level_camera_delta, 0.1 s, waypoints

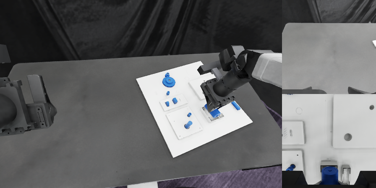R 309 480 247, -5 99 13, 93 0 36, 30. L -233 304 135, -11 68 72, 99 1 15, 74. Camera 536, 3 84 54, 100 -4 0

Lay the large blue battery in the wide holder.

R499505501499500500486 L500501500500500500500
